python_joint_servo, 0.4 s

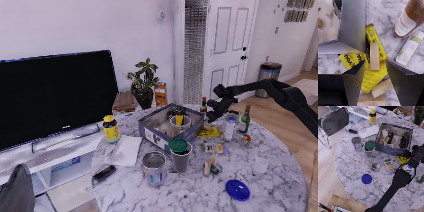R joints -23 148 121 -40 -16 -20, 552 -184 70, 45 10 -89, 2 -99 -11, 40. Camera 171 609 582, 66 -62 -43, -70 -71 -5
arm.servo_j([-0.403, 2.583, 2.108, -0.694, -0.277, -0.343])
arm.gripper.move(0.040)

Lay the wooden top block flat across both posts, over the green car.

arm.servo_j([-0.396, 2.629, 2.119, -0.681, -0.258, -0.343])
